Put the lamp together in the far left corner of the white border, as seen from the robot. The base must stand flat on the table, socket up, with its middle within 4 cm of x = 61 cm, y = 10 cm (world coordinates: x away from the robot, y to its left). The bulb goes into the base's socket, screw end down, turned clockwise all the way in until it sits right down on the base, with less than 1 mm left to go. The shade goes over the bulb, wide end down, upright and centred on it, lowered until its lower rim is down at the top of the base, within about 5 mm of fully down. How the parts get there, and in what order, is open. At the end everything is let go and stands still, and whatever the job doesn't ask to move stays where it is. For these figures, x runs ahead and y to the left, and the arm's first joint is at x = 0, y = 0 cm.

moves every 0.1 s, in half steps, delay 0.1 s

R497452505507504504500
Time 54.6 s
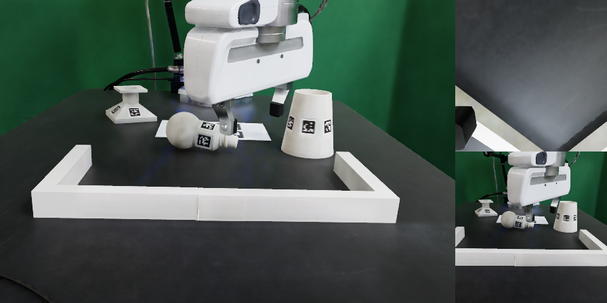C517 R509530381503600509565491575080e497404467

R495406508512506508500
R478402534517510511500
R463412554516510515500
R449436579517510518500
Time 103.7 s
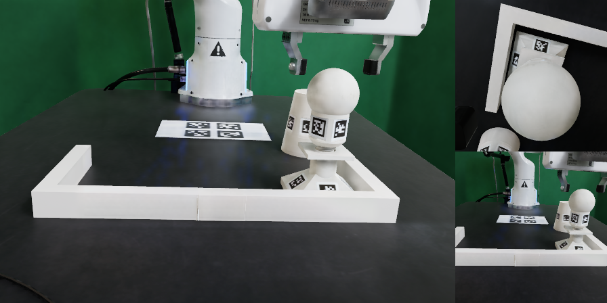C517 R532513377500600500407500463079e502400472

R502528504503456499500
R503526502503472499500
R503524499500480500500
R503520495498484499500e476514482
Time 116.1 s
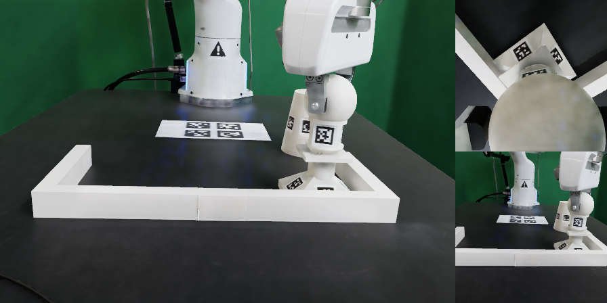C517 R530523375500600501554499584060e511404469

R501514498500632500490
R504518500500648500490
R506518502500630500490
R508522503500606500490
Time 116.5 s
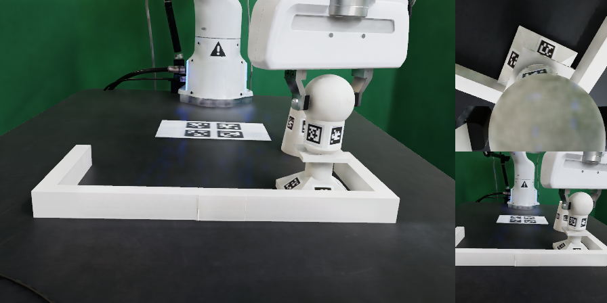C517 R530523375500600500592500539060e514404470

R508526503501584498490
R508526503501572498490
R507528504503564499490
R507532504503562499490
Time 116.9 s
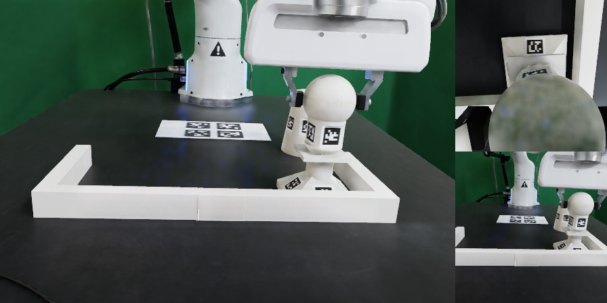C517 R530523375500600500600500497060e517404471

R507530504503560499490
R507530504503562499490
R505532503502562501490
R506532502502562501490
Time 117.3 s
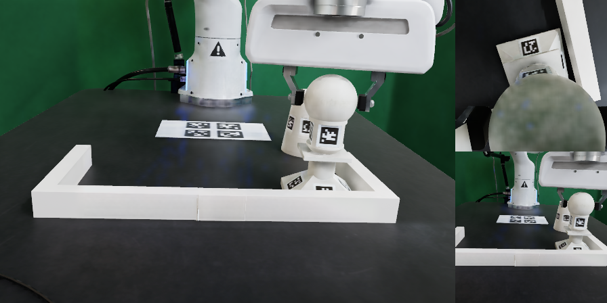C517 R531523376501600500595499470060e518404471

R500500500500500500490
R500500500500500500490
hold
hold
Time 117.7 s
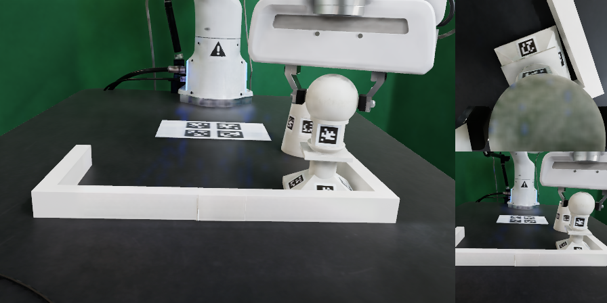C517 R531523376501600499593499462060e519404472

hold
R500500500500504500521
R502500501500504500521
R504500500501504498517
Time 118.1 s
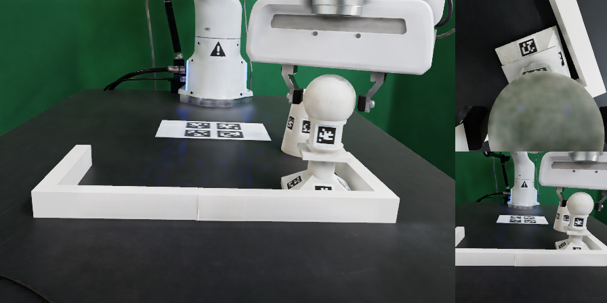C517 R530523376501600499592499462070e519404472

R506500502
R506500502
hold
hold
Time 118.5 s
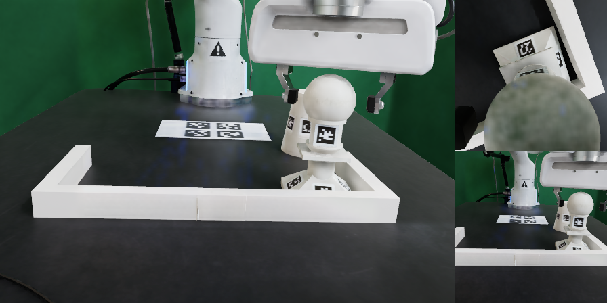C517 R531523376501600499592499461079e520405472

R500454500
R500410500
R504398527
R508400558
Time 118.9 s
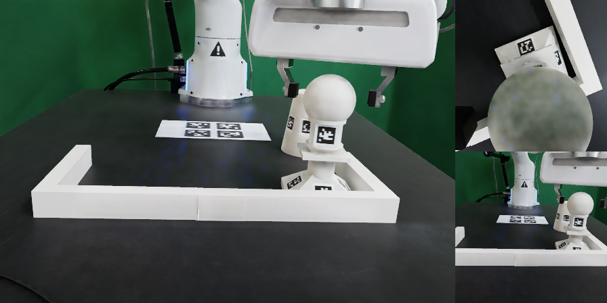C517 R531519375501600500592499460079e520403474

R504426567
R501462591
R498488603
R498502610
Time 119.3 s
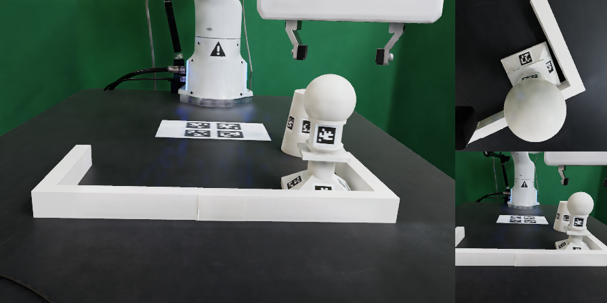C517 R534511384503600501591498459079e517396482

R501504613
R503502614
R505498615
R506496613
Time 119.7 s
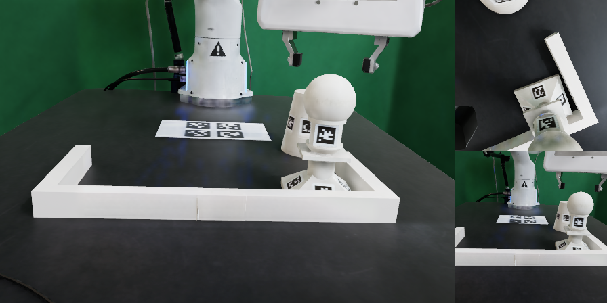C517 R535514397501600502591500459079e515392487

R504494612
R503492606496496500500
R502488582
R502486570496496500500
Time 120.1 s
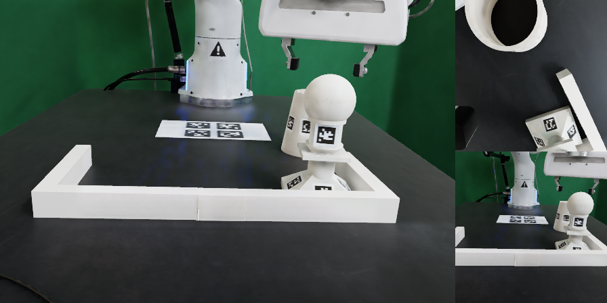C517 R536517411501600503591501459079e512389493

R502486560496496500500
R501488553493496500500
R502488549493496500500
R502486544494496498500
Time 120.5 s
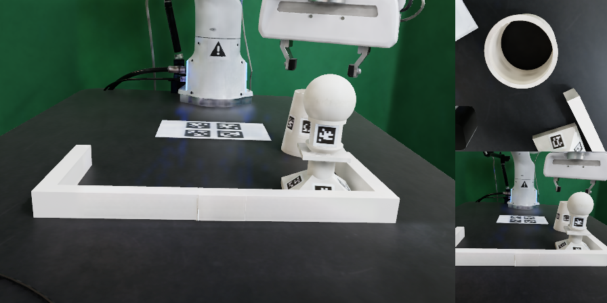C517 R536518419500600503591501459079e509387497

R502484537494496498500
R503482533494496498500
R502482530494496498500
R504482531494496498500
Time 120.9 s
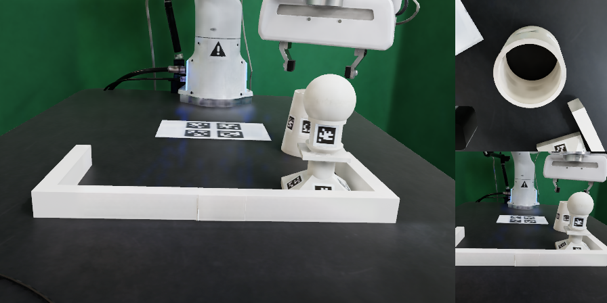C517 R536519423500600504591502459079e508386498

R505484529492496497500
R504482524492496497500
R504482519492496497500
R503480514494496498500
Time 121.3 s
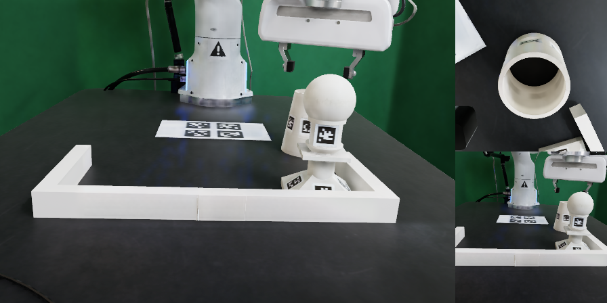C517 R537519426500600503591502459079e508386499

R504478512494496498500
R502478511494496498500
R502480511494496498500
R502482511495496497500
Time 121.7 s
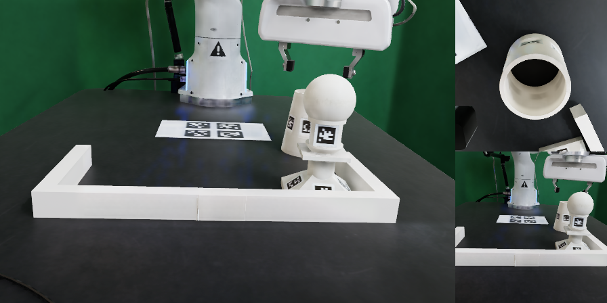C517 R537519426499600502591502459079e507386500

R503486509
R501492506
hold
R498502496
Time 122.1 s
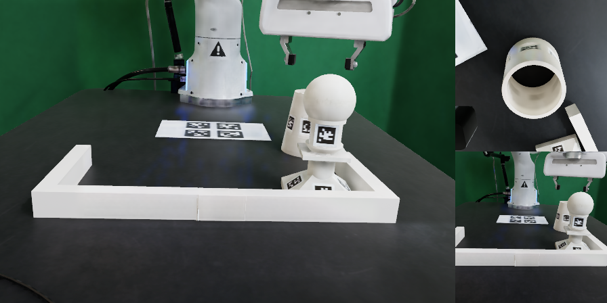C517 R537516428501600501592499460079e504384502

R496504495
R496506495
R499504494
R499504494
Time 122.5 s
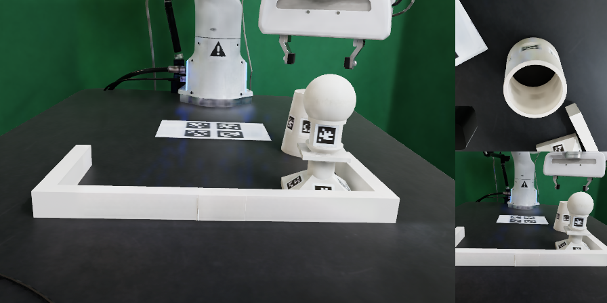C517 R537516428501600500592499460079e504384503

R500504496
R500504496
R500530496
R500550496
R500564496
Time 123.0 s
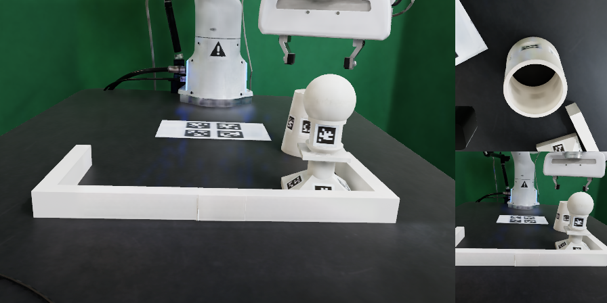C517 R537517428501600500592499460079e504385502

R501562498
R499558497
R500548496
R501540491
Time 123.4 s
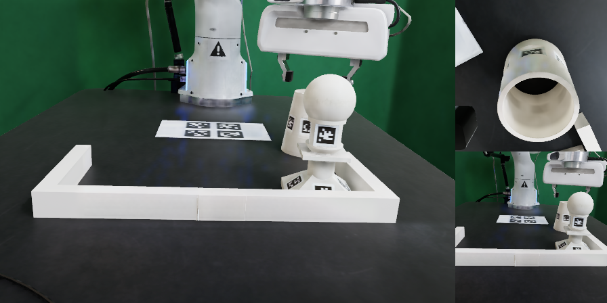C517 R537524428500600500592500460079e510387498

R501534491
R502530489
R503528488
R503528488
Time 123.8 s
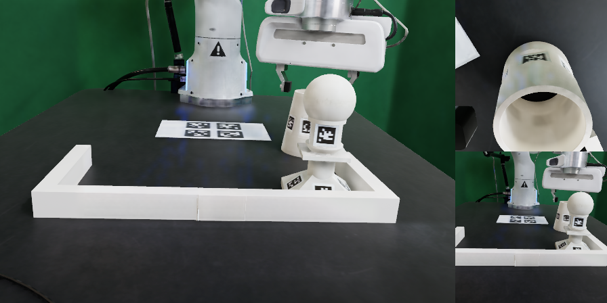C517 R537528429500600500592500460079e513388495

R503530488
R503526488
R501520487
R501514487
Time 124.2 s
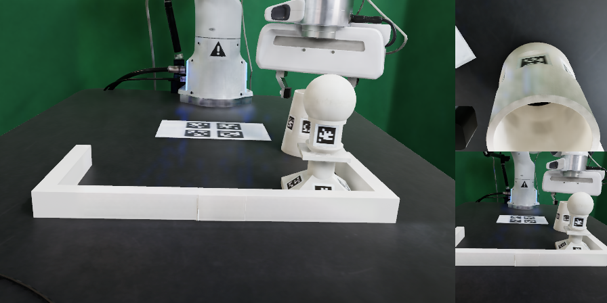C517 R537531429500600500592500460079e515390493

R502510489
R502508489
R502508489
R501508491
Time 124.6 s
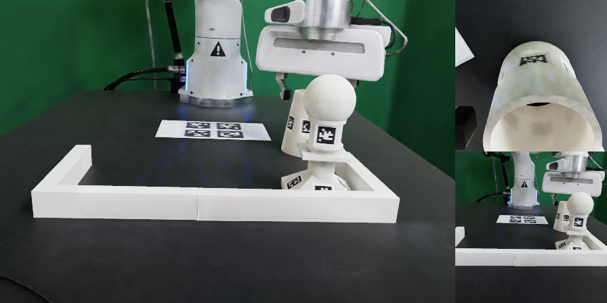C517 R537531428501600500592500460079e515390492

R502508494
R502506497
hold
hold
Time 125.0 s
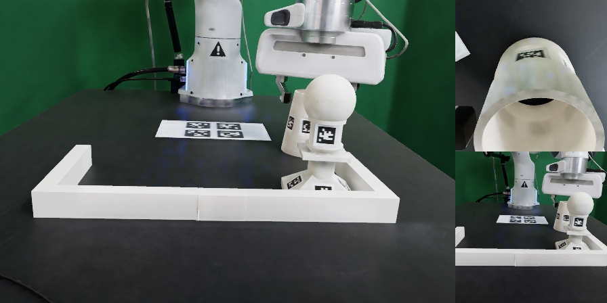C517 R537533427500600501592500460079e516391491

hold
R501496503
R501496503
R501496503
R501496503
R501498503
R501496503
R501496503
R501498503
R501498503
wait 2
R499498502
R499498502
R498498503
R492498505
R488498507
R488498507500500500460
R490496505500500500460
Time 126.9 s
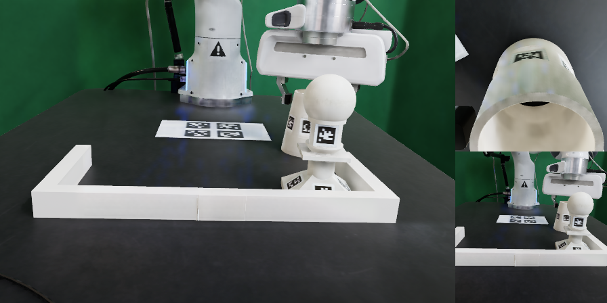C517 R537533427500600501592500460073e517391491

R491496503500500500460
R492496505500500500460
R493496503500500500460
R493450503
